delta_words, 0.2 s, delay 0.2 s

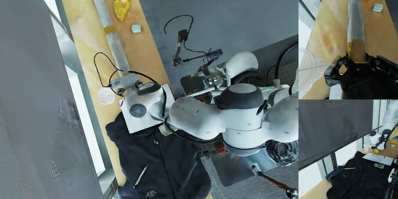R -119 1045 265, -21 80 56, 93 -1 36, 62. Camera 1076, 0 99 16, 100 0 0

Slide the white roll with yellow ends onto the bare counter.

R left 10 up 3 near 2 tipaway 1 ccw 1 tipleft 1 close 40
